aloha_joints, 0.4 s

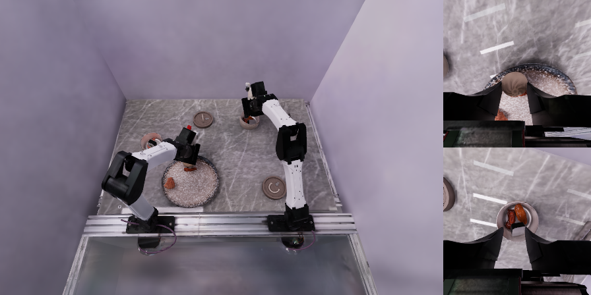R joints 14 136 120 -39 -1 0, 558 -164 86, 56 15 -81, 24 -97 -1, 51. L joints -27 94 53 -24 -6 -10, 303 159 39, 43 -11 -90, -26 -96 -1, 55. Camera -177 20 954, 52 -2 -86, -1 -100 2
[-0.472, 1.634, 0.926, -0.424, -0.106, -0.182, 0.62, 0.242, 2.366, 2.103, -0.685, -0.011, 0.004, 0.58]

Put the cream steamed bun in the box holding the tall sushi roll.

[-0.384, 1.535, 1.165, -0.740, -0.088, -0.148, 0.55, 0.283, 2.281, 2.159, -0.796, 0.003, 0.017, 0.57]
